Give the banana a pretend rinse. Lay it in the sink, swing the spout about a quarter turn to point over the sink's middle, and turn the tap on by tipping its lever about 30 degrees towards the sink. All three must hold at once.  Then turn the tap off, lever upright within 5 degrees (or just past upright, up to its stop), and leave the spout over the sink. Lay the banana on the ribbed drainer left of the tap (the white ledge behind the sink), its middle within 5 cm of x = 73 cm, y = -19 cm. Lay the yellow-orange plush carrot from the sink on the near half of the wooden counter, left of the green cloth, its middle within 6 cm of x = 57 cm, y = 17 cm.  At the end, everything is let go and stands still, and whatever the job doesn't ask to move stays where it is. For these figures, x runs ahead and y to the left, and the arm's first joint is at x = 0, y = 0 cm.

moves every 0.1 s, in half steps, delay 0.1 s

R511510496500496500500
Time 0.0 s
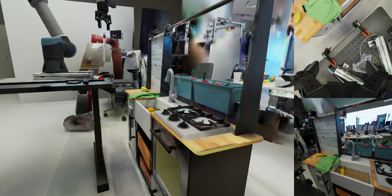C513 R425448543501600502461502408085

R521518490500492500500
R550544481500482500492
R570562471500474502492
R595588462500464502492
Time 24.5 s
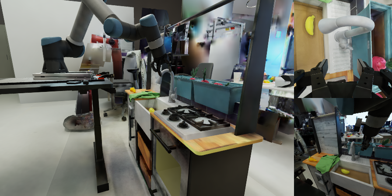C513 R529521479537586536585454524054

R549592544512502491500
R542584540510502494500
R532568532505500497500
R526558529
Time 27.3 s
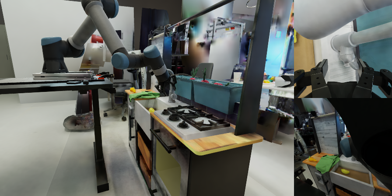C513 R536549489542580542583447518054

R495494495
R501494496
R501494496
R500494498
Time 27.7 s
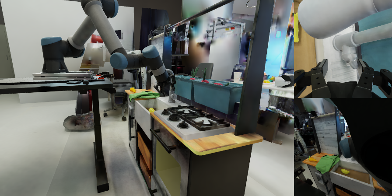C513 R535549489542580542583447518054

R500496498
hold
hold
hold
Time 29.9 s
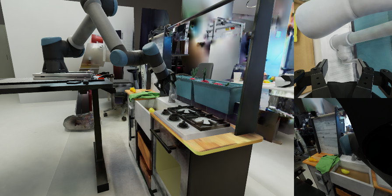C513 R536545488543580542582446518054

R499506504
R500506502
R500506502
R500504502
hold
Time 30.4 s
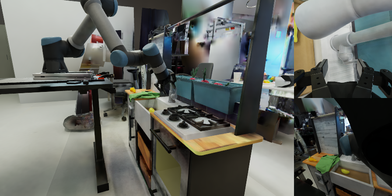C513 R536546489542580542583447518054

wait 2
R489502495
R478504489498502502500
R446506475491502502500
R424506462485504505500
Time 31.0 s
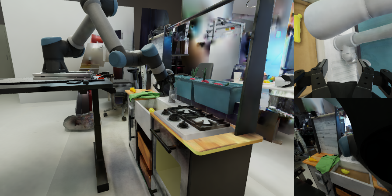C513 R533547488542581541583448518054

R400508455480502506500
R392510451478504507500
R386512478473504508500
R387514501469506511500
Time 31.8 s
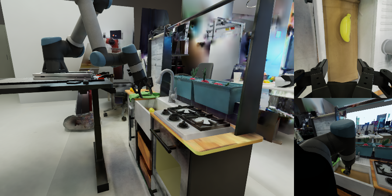C513 R498554490532594512590466528054

R505530594477502519500
R526540584480502526500
R551542557486502526500
R552540541488502524500
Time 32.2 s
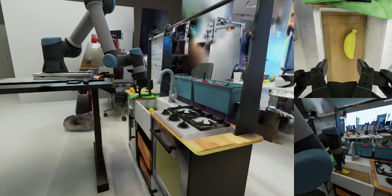C513 R499560506519598498594482531054

R543528518494502515500
R530520513495502511500
R511508505
R505504503
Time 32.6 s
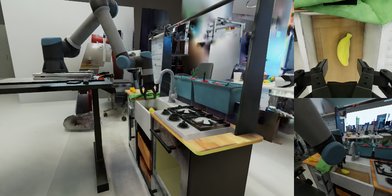C513 R506565510510599494595493530054

hold
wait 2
R500514500
R502528500
R504556499
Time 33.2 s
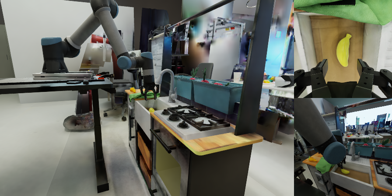C513 R506566510509599493595493530054

R509572498500502500500
R509578498
R507570497
R505552497
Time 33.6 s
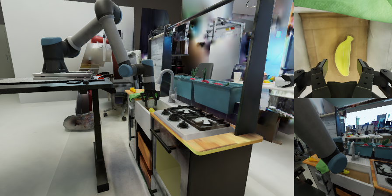C513 R508579510509599493595493529054

R505540497
R503520497500500498460
R502510498500500498460
R500500498500500500460
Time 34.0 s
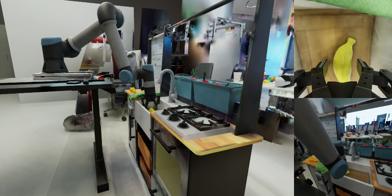C513 R508585510509599493595493529046

R500500498500500500461
R498500498500500500470
R500500498500500500470
R500500498500500500471
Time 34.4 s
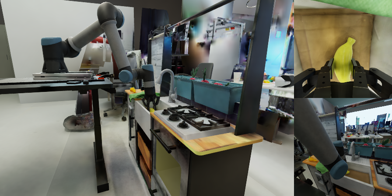C513 R508585510510599493595493529030

R500500498
R498502500
hold
R498490502
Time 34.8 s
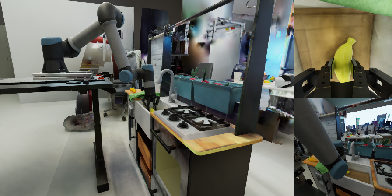C513 R508585510510599493595493529029

R498476502
R495446505
R494424507
R498402510
R503398513
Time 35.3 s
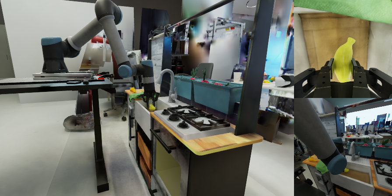C513 R507576510509599494595493529029

R514396520500496498490
R521398525503492497490
R545418535504478493490
R564438541507468489490
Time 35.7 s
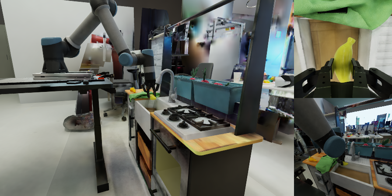C513 R509559514510599495594492532029

R584466546507456485490
R586480546510454484490
R580502543507456485490
R571514539507462487490
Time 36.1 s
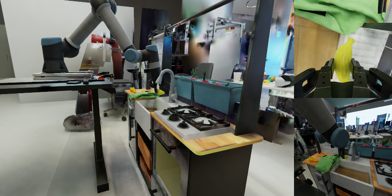C513 R523553521518598503582483554029

R553532528504474493490
R538540521503484495490
R522538513
R514528509
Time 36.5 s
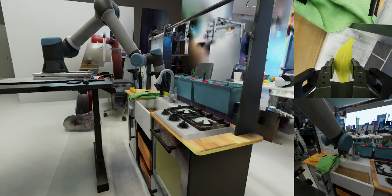C513 R531559525522597509572478565029

R507514506
R503506503
hold
hold
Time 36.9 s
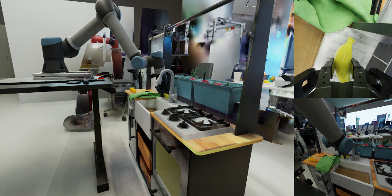C513 R532562526522597509572477566029

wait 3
R502502502500500500525
R502506502500500500525
R502506502500500500525
R502504500500500500518
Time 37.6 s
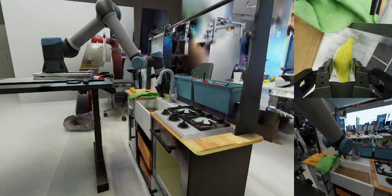C513 R533562526522597509572477566042

R498492500500500500506
R494480499
R484456496
R479436493
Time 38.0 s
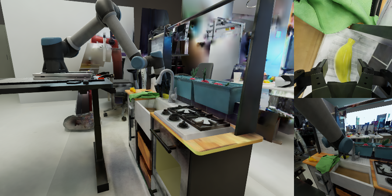C513 R532561526522597509572477566054

R468422489499504494500
R462418485500504490500
R453420481502508484500
R448420478504508480500
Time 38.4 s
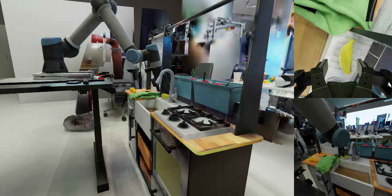C513 R526549525526596509572475564054

R450430478504510480500
R455438480504508482500
R471458485501506488500
R480470487500504490500
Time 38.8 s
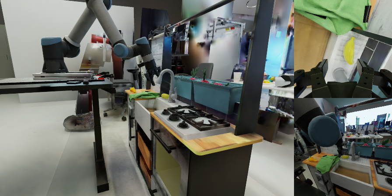C513 R517538522536593510572465560054

R494482492
R497488495
R500492498
R500494498
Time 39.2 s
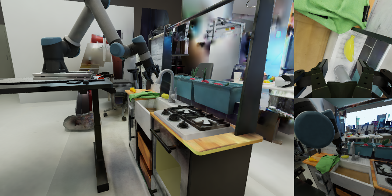C513 R515536521539591510571463559054

R500494498
R500494498
R500496498
hold
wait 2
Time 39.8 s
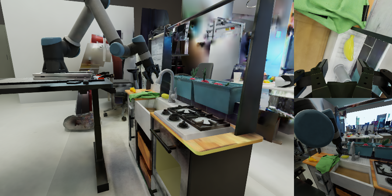C513 R515535521540591509571463559054

hold
hold
hold
hold
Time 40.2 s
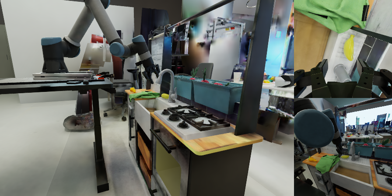C513 R515535521540591509571463559054

hold
hold
hold
hold
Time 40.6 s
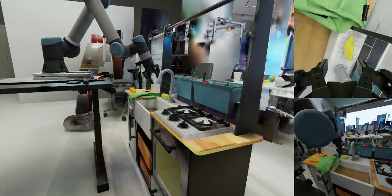C513 R515535521540591509571463559054

hold
hold
hold
hold
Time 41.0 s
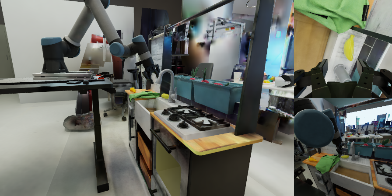C513 R515535521540591509571463559054

done
